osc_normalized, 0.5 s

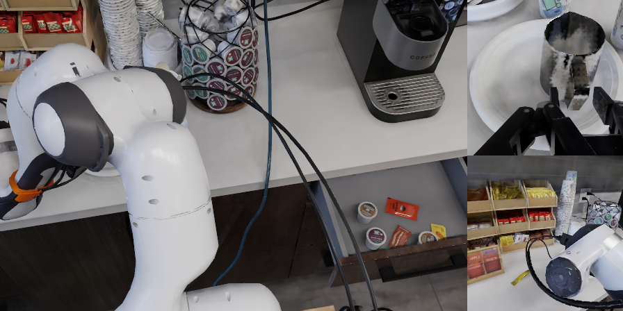R 537 215 64, 47 -67 -58, -82 -57 0, 42. Camera -212 -27 1107, 55 -8 -83, -14 -99 0

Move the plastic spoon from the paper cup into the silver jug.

[0.028, -0.005, 0.390, 0.259, -0.151, -0.371, 0.08]
